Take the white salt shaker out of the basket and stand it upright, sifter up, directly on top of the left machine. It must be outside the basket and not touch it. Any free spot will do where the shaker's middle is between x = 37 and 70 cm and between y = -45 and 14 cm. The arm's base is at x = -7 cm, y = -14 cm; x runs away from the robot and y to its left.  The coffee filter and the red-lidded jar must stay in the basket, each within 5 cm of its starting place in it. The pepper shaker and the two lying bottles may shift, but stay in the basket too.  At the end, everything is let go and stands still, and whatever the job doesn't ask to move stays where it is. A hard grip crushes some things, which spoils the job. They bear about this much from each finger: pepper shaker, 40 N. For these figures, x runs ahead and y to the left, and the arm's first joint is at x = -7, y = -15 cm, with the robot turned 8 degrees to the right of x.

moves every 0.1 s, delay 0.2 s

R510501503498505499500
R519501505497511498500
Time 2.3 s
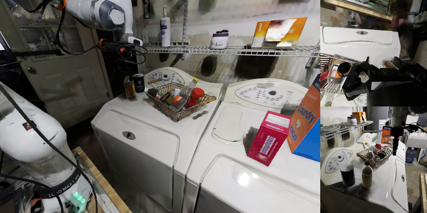C530 R450555416485599502415486551084e403471310

R532502509494518496500
R543501513493522495500
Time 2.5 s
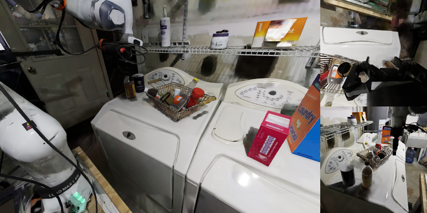C530 R451555416485599502416486553084e404471311

R548501517492524494500
R550501519491525494500
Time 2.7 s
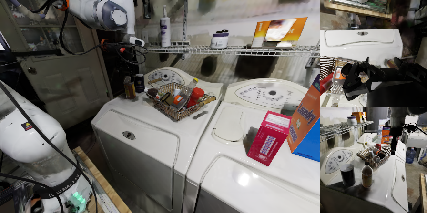C530 R454555416486599501421488560084e405471313

R550501519491526494500
R549500519490526495500
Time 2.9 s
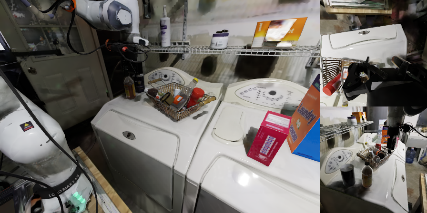C530 R463556418489599498431494572084e408470318

R549500517490526495500
R548499516489526496500
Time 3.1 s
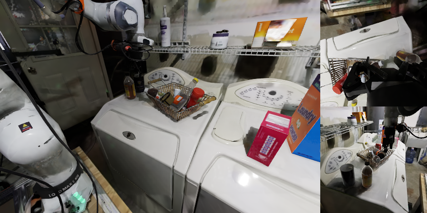C530 R468557420491600497438497578084e411470321

R548499515489527496500
R548498515489527496500
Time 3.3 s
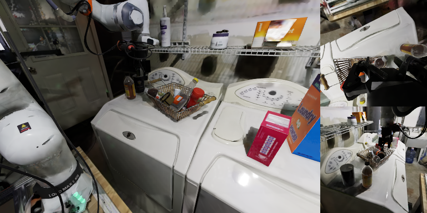C530 R474557422493600494448501586084e414471326

R548498515489527496493
R548498515489526496493
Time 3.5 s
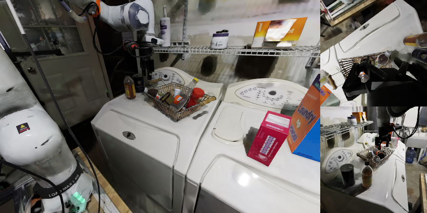C530 R481558424494599491460506591084e419472331

R546499515489526496489
R544500514489527495494
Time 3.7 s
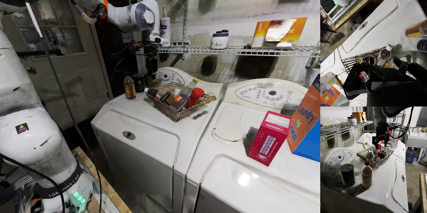C530 R487558426495599488472511596080e423474336

R540501512489527495490
R537502511490527495494
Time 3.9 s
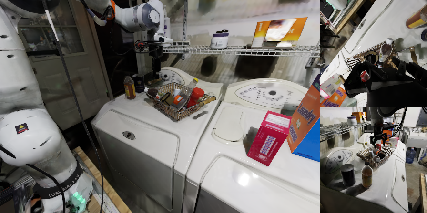C530 R493558427496599484485515598073e428476341

R539505512491523496490
R543507514491520496494
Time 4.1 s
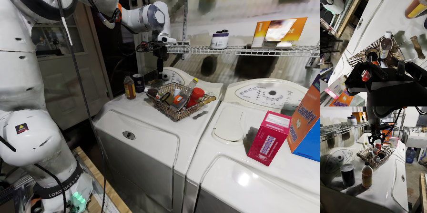C530 R499559429495598481498519598067e432479346

R545512514493514498500
R543515515495508498500
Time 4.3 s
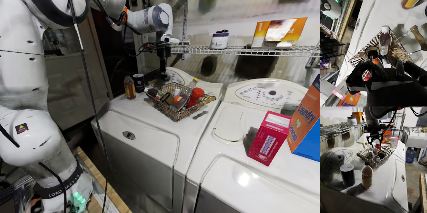C530 R505560430495597477512523597059e437483351

R538516513496505499500
R532513510497503499500
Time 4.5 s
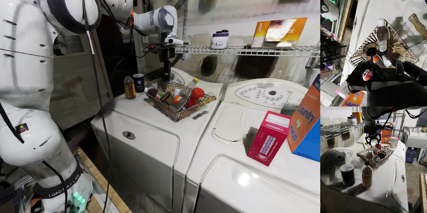C530 R510562432494597476516524596059e440486354

R525508507497502500500
R520505505
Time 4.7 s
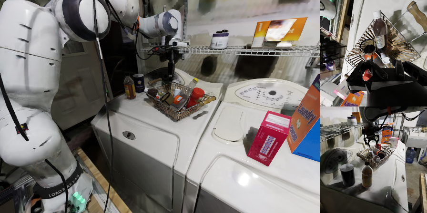C530 R516566434494597476519525595059e444491359

R517503503
R514503502
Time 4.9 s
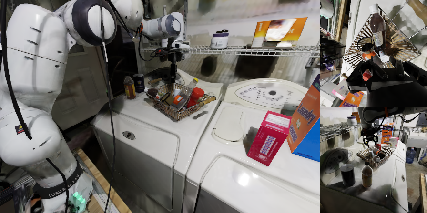C530 R518568435494597475519525595059e446494360

R513503501
R512503500
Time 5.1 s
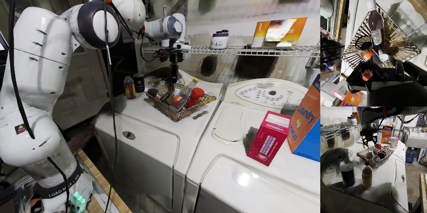C530 R520569436494597475520525595059e447496362

R511503499
R511503499
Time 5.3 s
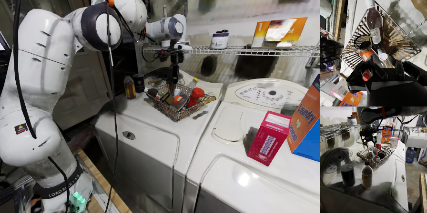C530 R522570437494597475520525595059e449497363

R509501498
R507499497
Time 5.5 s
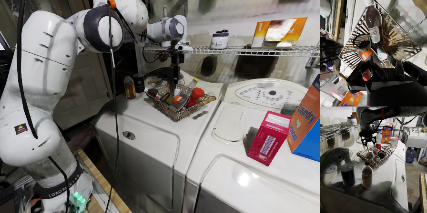C530 R522571437494597475521525595059e449498363

R506497497
R504496496
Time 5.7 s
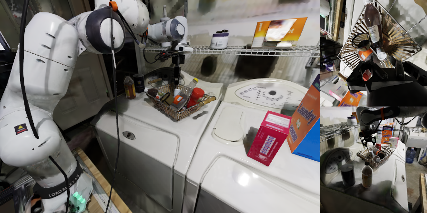C530 R523572438494597475521525594059e450499364

R504496496
R504497496
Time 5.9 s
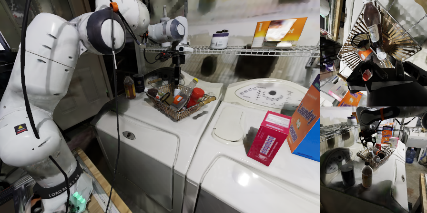C530 R524572438494597475521525594059e450500364

R503498497
R503499498
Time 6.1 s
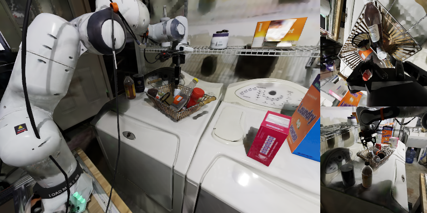C530 R524571437494597475520526594059e450500364

hold
hold
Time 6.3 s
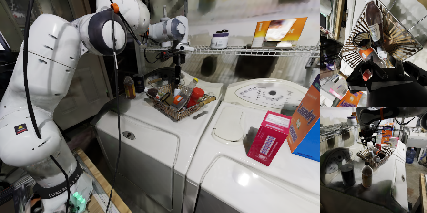C530 R524571437494596474520527594059e451500365

hold
hold
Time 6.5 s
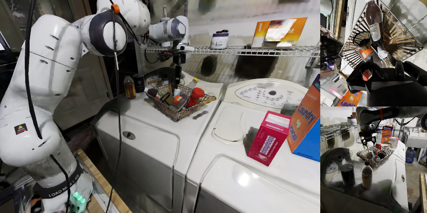C530 R525571437494596473520527594059e451501365

hold
hold
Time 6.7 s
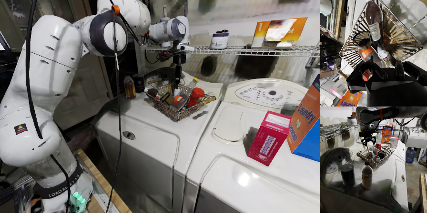C530 R525571437494596473520527594059e451501365

R499508501501500500500
R500516503502500499500
R500522503
R500526503503500499500
R499521502503500499500
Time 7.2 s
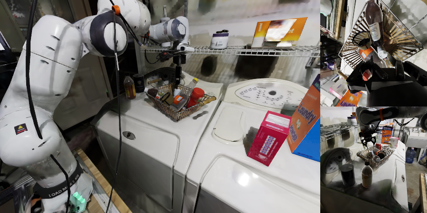C530 R525572437494596473519527594059e451501365

R498519500503501499500
R497516499503501499500
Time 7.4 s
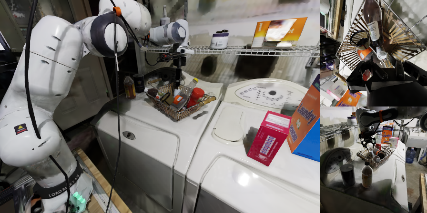C530 R525576437494596473519527594059e451502365

R497513499
R496512499
